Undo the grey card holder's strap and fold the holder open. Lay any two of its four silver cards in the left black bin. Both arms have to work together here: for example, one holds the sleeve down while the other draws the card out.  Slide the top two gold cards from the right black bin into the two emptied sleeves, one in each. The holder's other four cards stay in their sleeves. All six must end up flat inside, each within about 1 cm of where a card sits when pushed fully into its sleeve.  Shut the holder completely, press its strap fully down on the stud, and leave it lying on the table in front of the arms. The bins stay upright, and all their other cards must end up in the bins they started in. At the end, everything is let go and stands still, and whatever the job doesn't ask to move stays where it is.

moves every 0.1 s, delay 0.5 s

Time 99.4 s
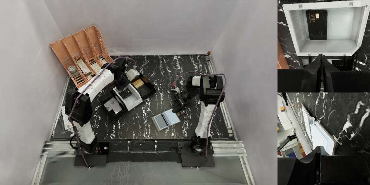C559 R552735353420551469546586522000 L475709384522594526557509418000

R501502500 L528497533507497502500
R501502500 L528497533507497501500
R501502500 L526503531505497501500
R501502500 L521508526503497501500
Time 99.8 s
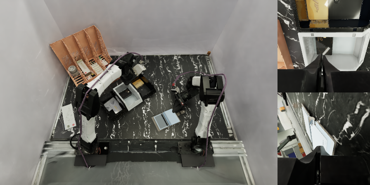C559 R552735353420551469546586522000 L485709395521593531557514419000

R501502500 L518510522502496501500
R501502500 L514508516501497501500
R501502500 L509508509501497501500
R501502500 L505506504501497501500
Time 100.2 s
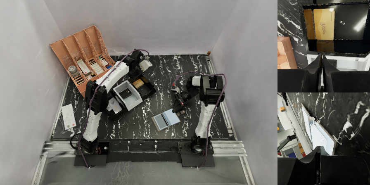C559 R552735353420551469546586522000 L493711404521591536557518420000

R501502500 L502505501501497501500
R501502500 L501506502502497500500
R501502500 L501507502502497500500
R501502500 L502507502502497500500
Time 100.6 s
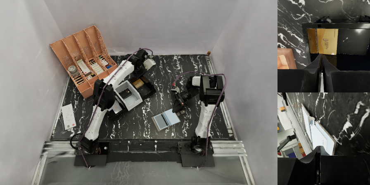C559 R552735353420551469546586523000 L498716410521591536557519420000

R501502500 L504501505504497499500
R501502500 L505499506504497498500
R501502500 L504500505504498499500
R501502500 L504497504504498499500
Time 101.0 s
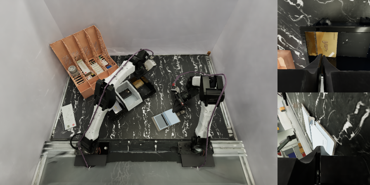C559 R552735353420551469546586523000 L497720409519592534557518420000

R501502500 L504495504504498499500
R501502500 L504493504504498499500
R501502500 L504491504504498498500
R501502500 L503491504504498499500
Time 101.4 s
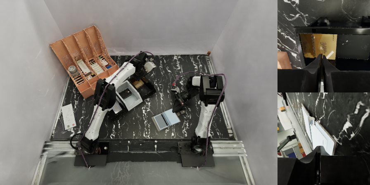C559 R552735353420551469546586523000 L497722410519592535557518420000

R501502500 L503491504503498499500
R501502500 L503491503503498499500
R501502500 L503491503503498498500
R501502500 L502491503503499498500
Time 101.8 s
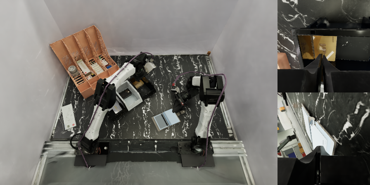C559 R552735353420551469546586523000 L497723410519592535557519420000

R501502500 L501492503
R501502500 L500492501
R501502500 L499493500
R501502500 L499494499
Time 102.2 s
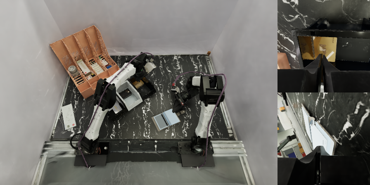C559 R552735353420551469546586523000 L498723410518592536558520421000

R501502500 L499496499
R501502500
R501502500 L499502499
R501502500 L499504499
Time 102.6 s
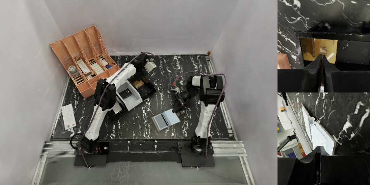C559 R552735354420551469546586523000 L498722411519591538559520422000

R501502500 L499503500
R501502500
R501502500
R501502500
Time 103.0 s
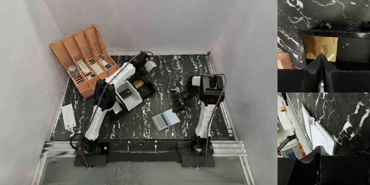C559 R552735354420551469546586523000 L498721411520590539559521422000

R501502500 L498507503496500498500
R501502500 L495513505493500496500
R501502500 L495518506491501494500
R501502500 L492524507489501494500
R501502500 L492530504488501496500
R501502500 L495532500488502497500
R501502500 L498529497489502497500
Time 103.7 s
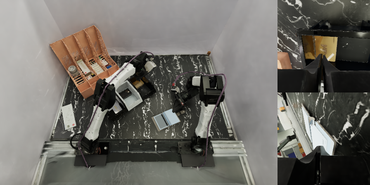C559 R552735354420551469546586523000 L499721410521590538559519421000

R501502500 L500525496490503497500
R501502500 L499523497491503497500
R501502500 L498521498492502498500
R501502500 L497522498492502498500
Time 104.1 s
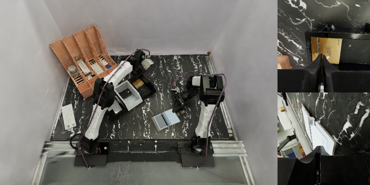C559 R552735354420551469546586523000 L496724414526591533561511422000

R501502500 L498523498492502498500
R501502500 L499521497493502499500
R501502500 L499519497493502500500
R501502500 L498517497494502500500
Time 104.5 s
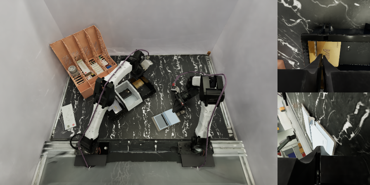C559 R552735354420551469546586523000 L496726414529591529561506421000

R501502500 L498516497494502500500
R501502500 L497517496494502500500
R501502500 L497517496495502501500
R501502500 L497515497495502501500
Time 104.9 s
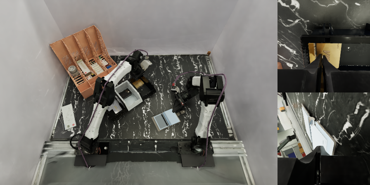C559 R552735354420551469546586523000 L496727414531591527561503421000

R501502500 L498510497497501501500
R501502500 L499504499
R501502500 L498500501
R501502500 L498500502
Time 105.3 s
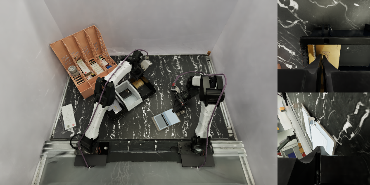C559 R552735354420551469546586523000 L496729414531592525561501421000

R501502500 L498500502
R501502500 L498500501
R501502500 L498500501
R501502500 L499500501
